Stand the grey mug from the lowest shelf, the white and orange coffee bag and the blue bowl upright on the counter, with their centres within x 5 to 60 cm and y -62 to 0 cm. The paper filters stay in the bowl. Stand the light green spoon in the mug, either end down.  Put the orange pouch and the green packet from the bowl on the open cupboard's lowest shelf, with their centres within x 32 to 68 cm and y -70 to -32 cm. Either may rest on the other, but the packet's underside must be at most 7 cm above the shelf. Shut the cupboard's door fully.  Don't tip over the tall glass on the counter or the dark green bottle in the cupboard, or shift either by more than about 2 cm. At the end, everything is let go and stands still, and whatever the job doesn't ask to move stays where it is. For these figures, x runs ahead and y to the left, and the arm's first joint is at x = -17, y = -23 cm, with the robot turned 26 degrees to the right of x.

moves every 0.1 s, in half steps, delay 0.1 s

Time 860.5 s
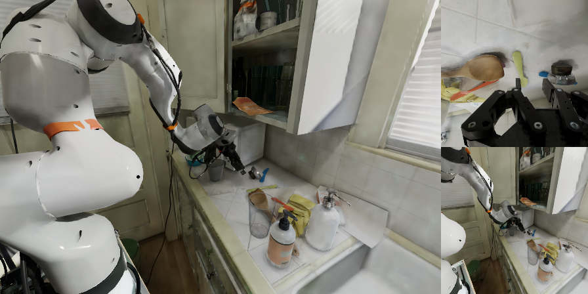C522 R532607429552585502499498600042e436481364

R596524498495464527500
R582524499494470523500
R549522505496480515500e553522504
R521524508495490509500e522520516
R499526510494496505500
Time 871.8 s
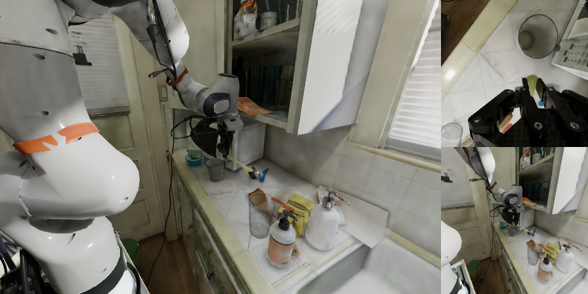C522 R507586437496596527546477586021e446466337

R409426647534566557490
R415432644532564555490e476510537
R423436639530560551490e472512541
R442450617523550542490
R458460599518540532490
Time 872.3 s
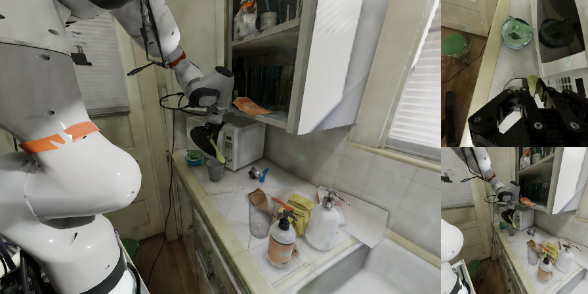C522 R488573459480584551582486556021e443466338

R485476566512526519490
R505488542509516509490
R515494527506512501490
R516496520504508500490
R514494521504508500490
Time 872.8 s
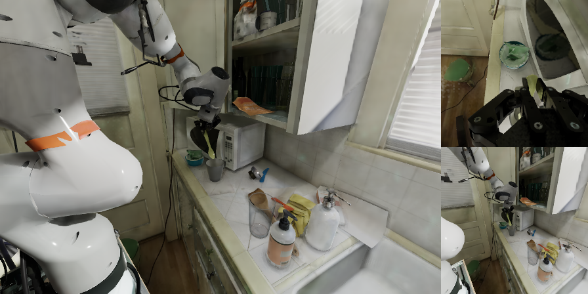C522 R483569467477579557589493545021e441467341

R512494521504506500490
R512496519504506498490
R509500513
R505502508
R502502504
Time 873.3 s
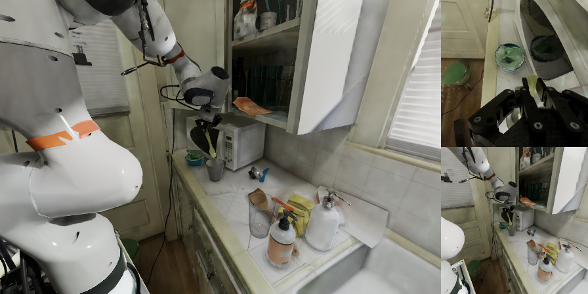C522 R485568469479578559590492542021e441467342

hold
hold
hold
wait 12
R499518494
R501538492
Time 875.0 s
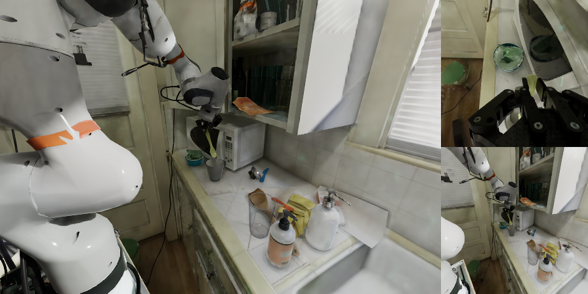C522 R485569470480578559590491542021e441468343

R503562490
R507582487
R511594489
R513596489
R513596491
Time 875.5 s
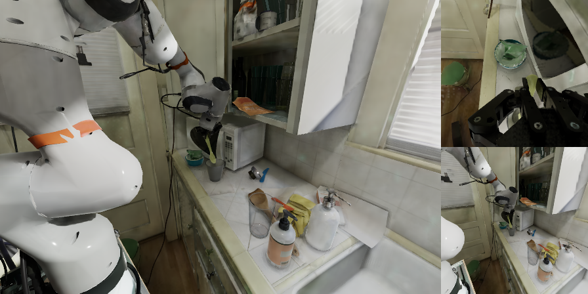C522 R485576468479577561590492542021e440469346

R511594493e487534562
R511586493e486534558
R509580493
R504556498
R502534502
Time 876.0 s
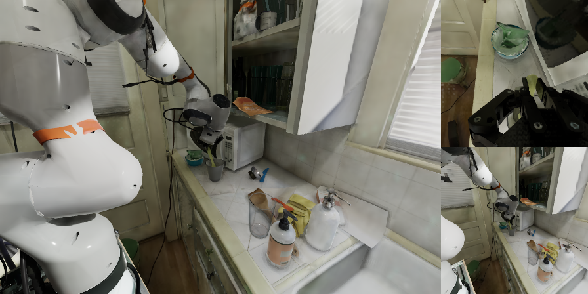C522 R487591466480577560591491541021e439473355

R501516506
R499506508
R501504508
R501506506
R500506502
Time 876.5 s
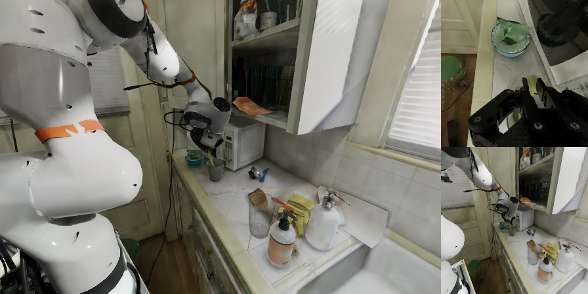C522 R487595466480578560590491542021e438475357

R500504500
hold
hold
hold
hold
R500498500500500502519
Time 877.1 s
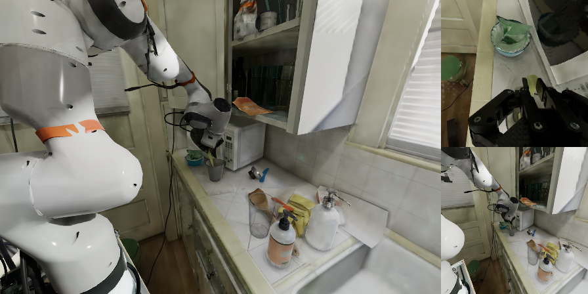C522 R487596466480578559590491543021e438476358

R498498500500500502519
R500498500500500502519
R500500500500500502512
hold
hold
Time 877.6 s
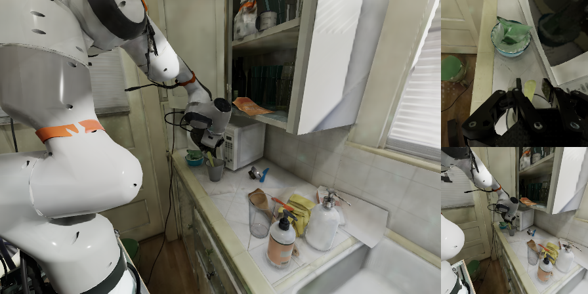C522 R487595466479578559590491543040e438476358

hold
hold
hold
hold
hold
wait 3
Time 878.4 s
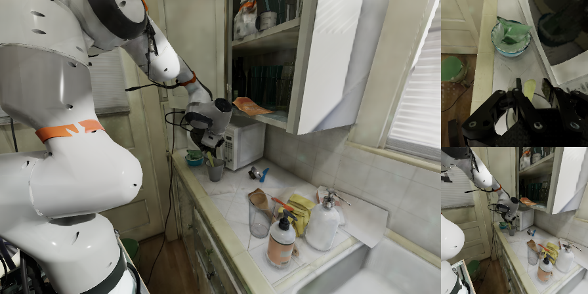C522 R487595466479578559590492543040e439475357

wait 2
R504480485
R509458469
R516428446498496496500
R520402423495492492500
R506408425486476479500
R487426437476462466500
R471450455469450453500
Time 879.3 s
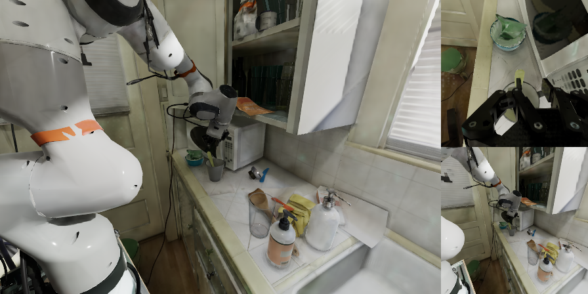C522 R493586461480580556588489546040e441471350

R467470471464444446500
R470482481461440440500
R478484486459436436500
R483482496459434436500
R486480502459434436500e456506519
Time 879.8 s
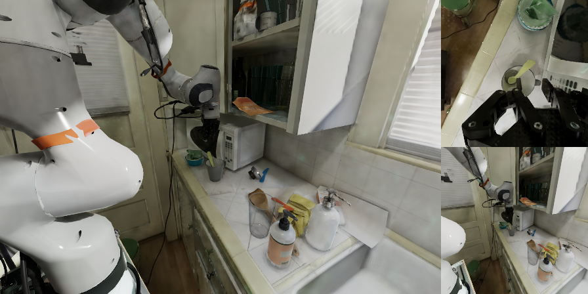C522 R488578455497596527556479580040e439468343

R479490524457434436500e433520548
R471502547457434434500
R453526588457436434500
R442544619456436432500
R437560642457436434500
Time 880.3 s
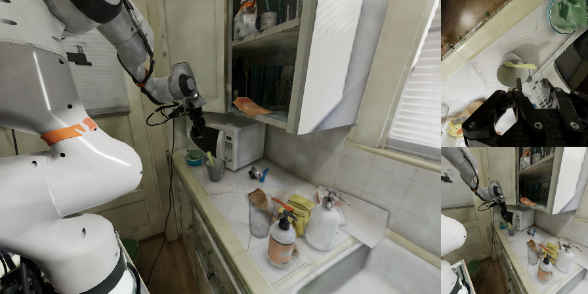C522 R480577461525596508513488598040e429472350

R434566656457438434500
R433568662459440434500e379678642
R434564668459440436500e397696630
R434556666461440438500
R433548664463442442500
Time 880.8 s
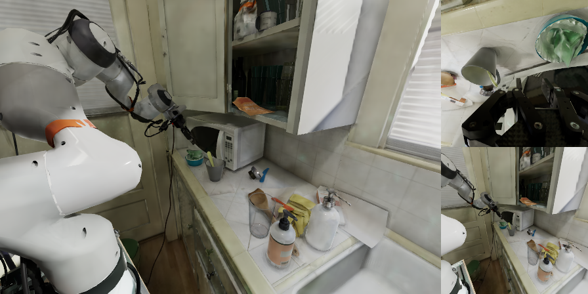C522 R465591486555584500479514597040e410495373

R447534641471452451500
R460520617478462460500
R485502582485474473500
R496486557490482483500
R502474538495488490500
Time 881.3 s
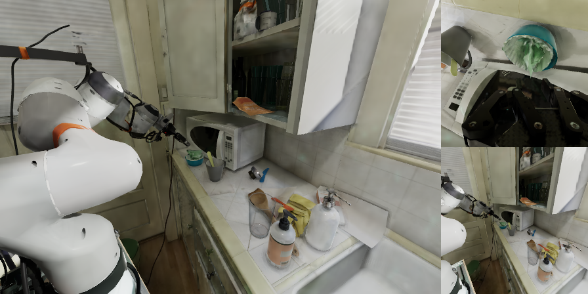C522 R455601503572569503464534587040e404521385

R503468528495490492500
R500468522497490494500
R498472518497490494500
R495480513498494496500
R496488504
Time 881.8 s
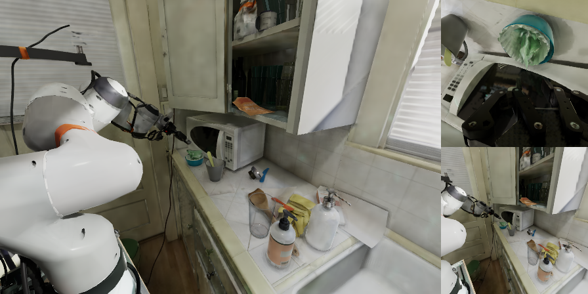C522 R456599507574567505462536585040e406525387

R498494502
hold
hold
R502504500
hold
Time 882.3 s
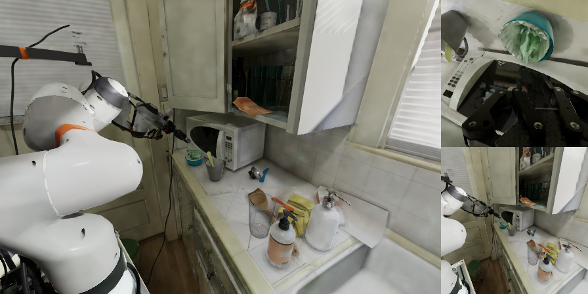C522 R456597508575566505461538584040e406525387

hold
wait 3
R512514499500500500507
R526528497500498500507
R538542498500498500505
R546554499
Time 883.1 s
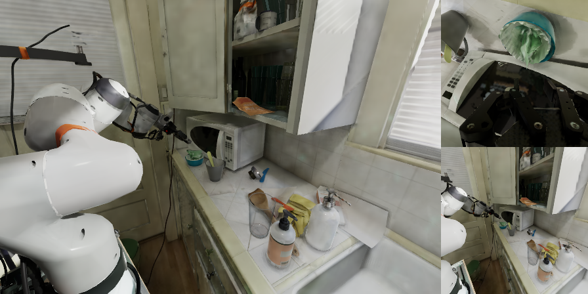C522 R457599508575566505462538584047e407526387

R542556495
R533556492
R521550488
R512544485
R506540483
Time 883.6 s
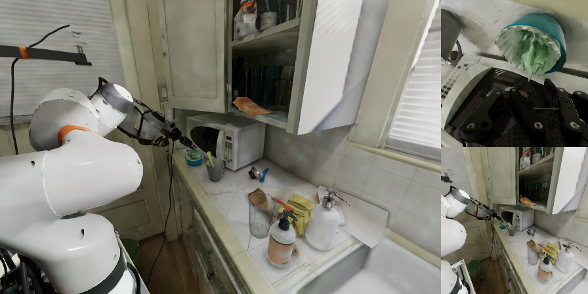C522 R464609507575566504461539583046e409530389

R504536483
R502524486
R501514488
R499504492
R497500492
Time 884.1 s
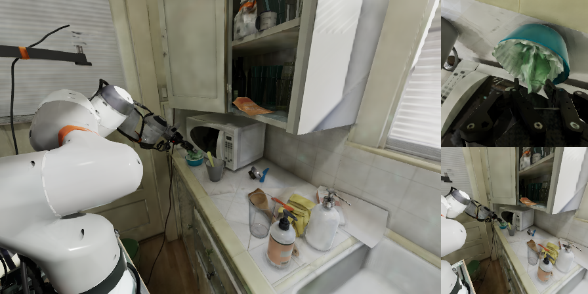C522 R465614505575566504460539583046e408531389

R497500492
R497500492
R499498490
R501496490
R503494490
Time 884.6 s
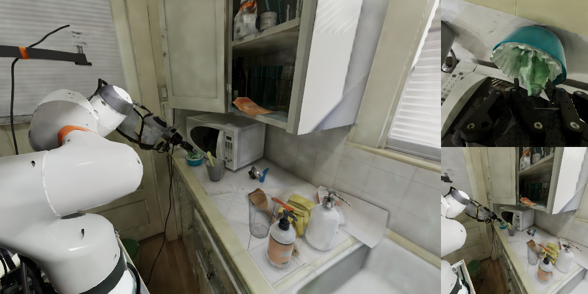C522 R465615506575566506460538583046e408531389

R503494494
R504494496
R502498498
hold
hold
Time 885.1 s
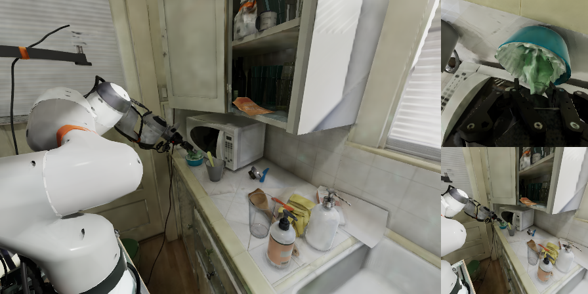C522 R465614504575566506461537584046e407529388

hold
hold
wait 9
R500502504500498500460
R500502504500498500460
R500502502500498500460
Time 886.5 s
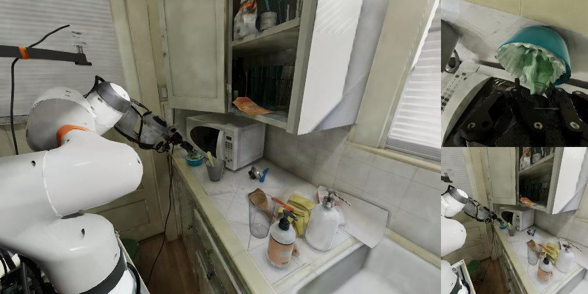C522 R465614504575566506460537584040e407529388

R500500502500500500466
R502500500500500500475
R502500500500500500482
R502500500500500500482
R502500500500500500482
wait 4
R502480500
R500460500
R500434500
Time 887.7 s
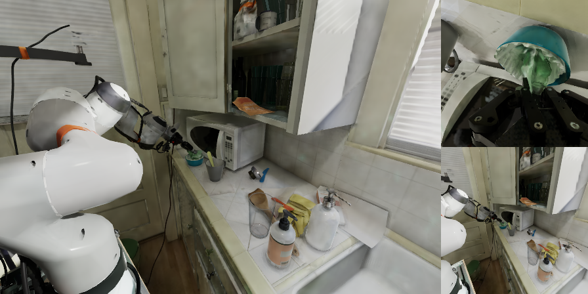C522 R465614505575566506460537584019e407528388

R496412498
R493398495
R493394487
R492406479
R493422475494504503490
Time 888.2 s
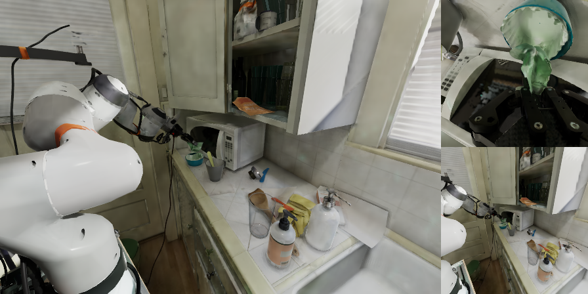C522 R466600508575565509459536584019e407523387

R493450475494504501490
R493472475494504501490e484476486
R495486476494502501490
R493494477
R494496479
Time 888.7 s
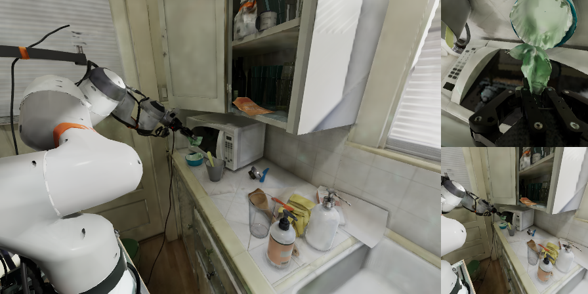C522 R466592507576565508460536584019e406519385

R492496481
R492496483
R493496487
R495496490
R497498494
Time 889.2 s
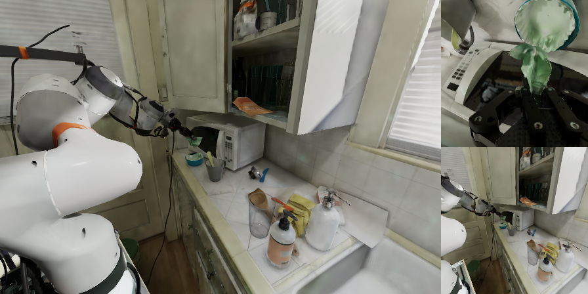C522 R465592505575565507460538584019e405518384

hold
hold
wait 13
R512488483
R522476459502498500490
R540452419502494500490
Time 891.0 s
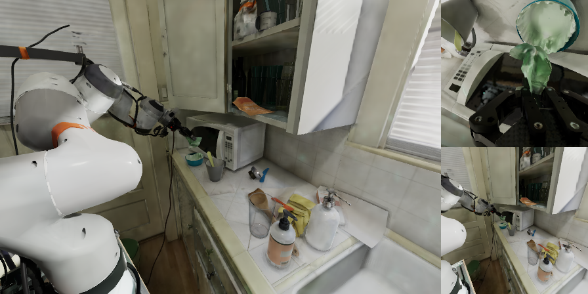C522 R465592504575566506460538584018e405517384

R550430382500492500490
R556416345498490502490
R553418321498488504490
R552426309497486508490e496330350
R547436304497486510490e515340341
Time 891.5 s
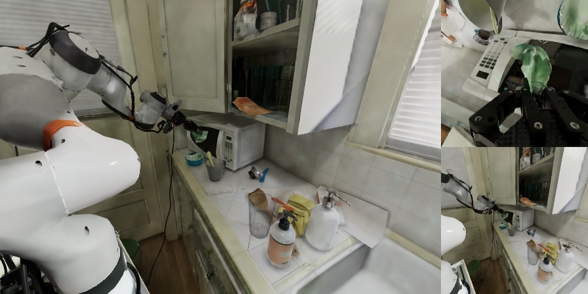C522 R477576488578562510459539582018e400498370

R544444308497486512490
R542448314497484512490
R538456335498486514490
R534464353500486514490
R536462369500486514490e534438366
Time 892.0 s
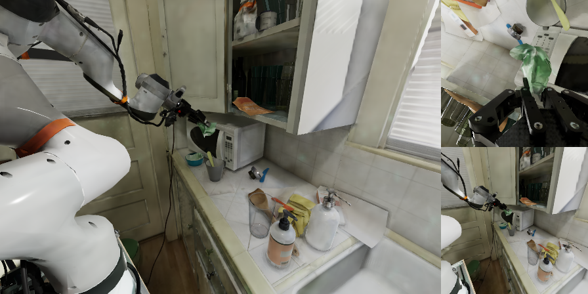C522 R490557457578561514454540580019e402476344

R543448379499486510490
R556424383500484502490
R562400389502486498490
R567382390505486493490
R569368394507488491490
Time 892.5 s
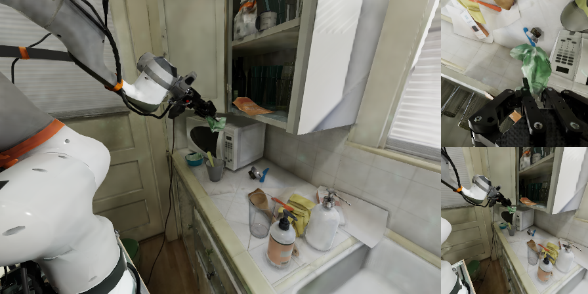C522 R501547437573566518447537577019e406468324

R569362394507488489490
R569364396507488491490
R587380414505488491490
R606396434505488493490
R631438480504490496490
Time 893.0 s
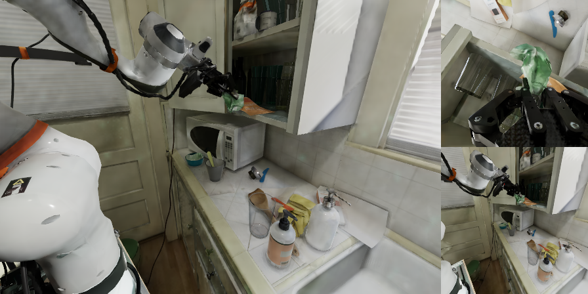C522 R520519417575561525445537575019e403468309

R649470520502492498490
R665498558
R682514583
R677522589
R667524593502496504490
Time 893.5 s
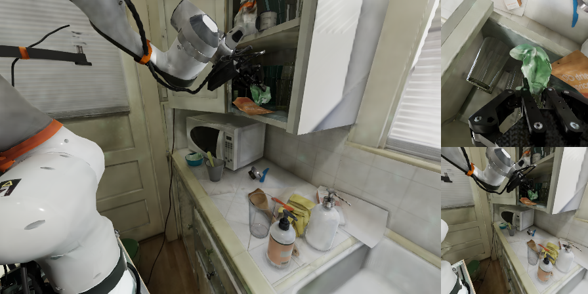C522 R542515416576560527444539573019e415464315

R625530577501498506490
R587534561499498508490
R551536543497500508490
R529532529495500509490
R516516518494500503490
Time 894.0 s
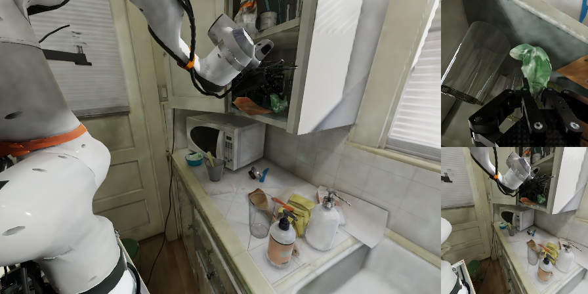C522 R563524428571565527440536572019e441463325

R511504511
R507504505
R506504503
R506504503
R506504503
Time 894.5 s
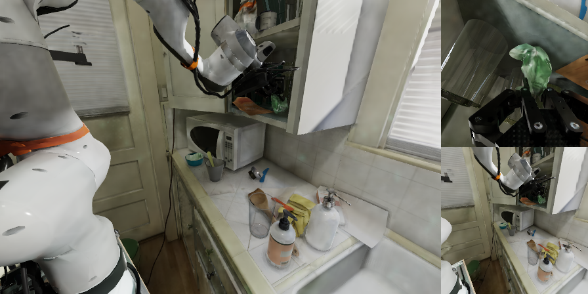C522 R564525429571566526440536571019e444463326

R506504501
R506504501
R504504500
R502504498
R500504498
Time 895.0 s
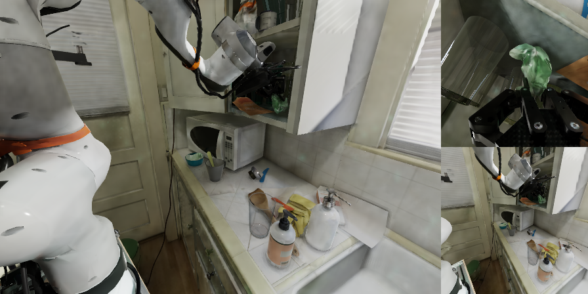C522 R565525430571566526440538570019e445463326

R500504498
R500504498
R498504498
R498504498
R498504498
R498504498500502502528
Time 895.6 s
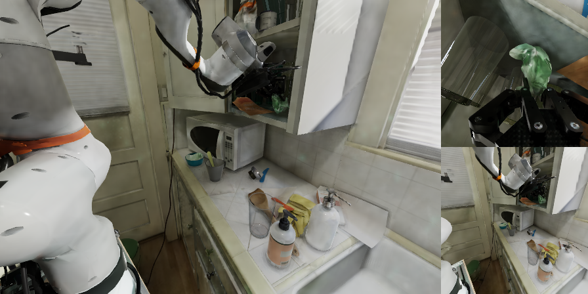C522 R565525430571565525440538571019e445463327

R498504498500500502528
R498504498500500502528
R498498500500500500520
R498490500502500500512
R496484500
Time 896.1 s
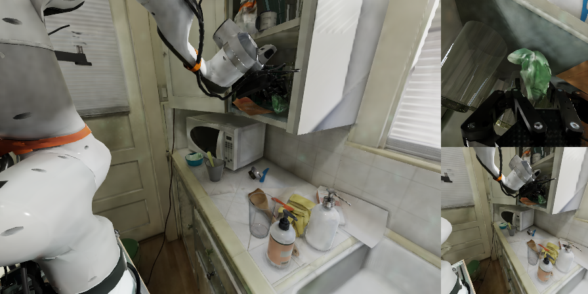C522 R565527429570567525440537571045e446464327

R496484500
R496484500
R496486500
R498492500
hold
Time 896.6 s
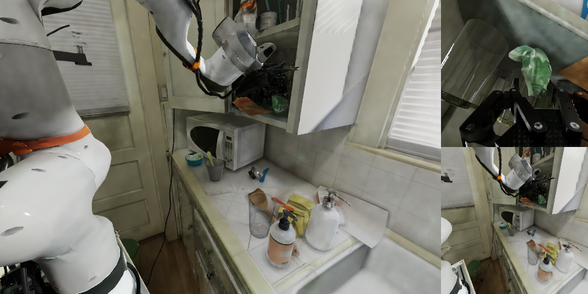C522 R565525429571566525441537571047e445463327

hold
hold
hold
hold
hold
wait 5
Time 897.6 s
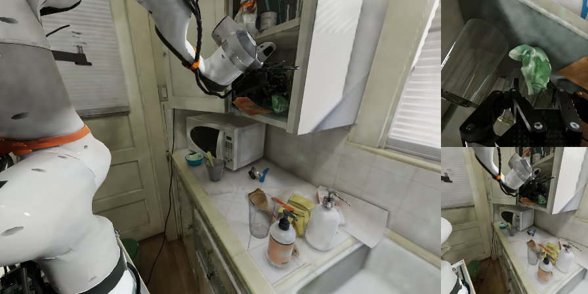C522 R565525429571566525440537571047e444463326

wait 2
R481490492
R462482482
R436468469
R415456457
R387458462508510495500
